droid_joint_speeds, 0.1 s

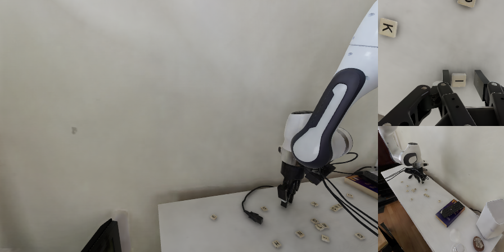R joints -5 47 3 -120 -12 168 -7, 535 -4 18, 0 0 -100, -28 96 0, 37. Camera 129 547 494, 89 -34 -29, -36 -93 0

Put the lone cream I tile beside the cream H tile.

[0.00, 0.02, 0.00, 0.00, 0.00, 0.02, 0.00, 0.58]
